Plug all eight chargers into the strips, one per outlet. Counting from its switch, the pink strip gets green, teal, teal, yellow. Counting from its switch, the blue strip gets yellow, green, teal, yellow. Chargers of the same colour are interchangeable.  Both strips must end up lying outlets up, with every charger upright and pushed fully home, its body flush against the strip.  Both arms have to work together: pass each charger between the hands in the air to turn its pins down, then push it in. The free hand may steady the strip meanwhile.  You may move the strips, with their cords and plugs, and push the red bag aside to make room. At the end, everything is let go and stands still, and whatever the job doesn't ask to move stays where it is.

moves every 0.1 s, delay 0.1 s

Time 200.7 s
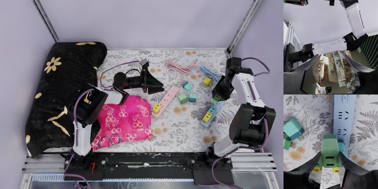C559 R600712369512596525577506437026 L528678367598482498482402493043

R507500493496500499490 L501503501
R507500493496500499490 L501503501
R506500493496500499490 L501503501
R505500493496500499490 L501503501
R503499495 L501503501
R502497497 L501502501
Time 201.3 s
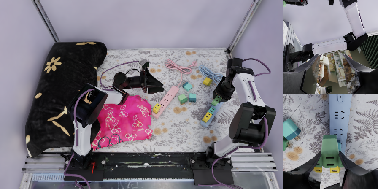C559 R602713367513597522577504437026 L528678367598482498482402493043

R501497500 L501502501
R500498501 L501502501
L501502501
hold
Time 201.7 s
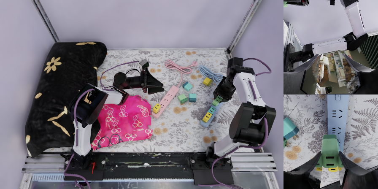C559 R602712367513597521578503437026 L528679367598482498482402494043

hold
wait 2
R501503502
R502506503
R503514502499501500490
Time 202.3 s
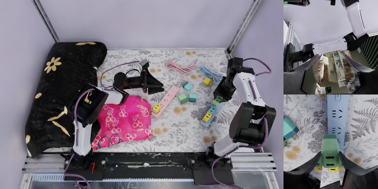C559 R602712367513597520578503437026 L528679367598482498482402494043

R504520500497501501490
R504521498497502501490
R504521495496502501490
R502516495
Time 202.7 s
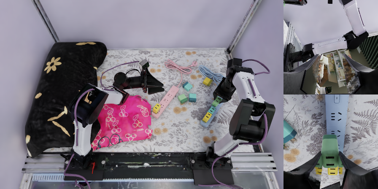C559 R603716367513598517577502436026 L528679367598482498482402494043

R501511497
R500509498
R500508497
R500508497
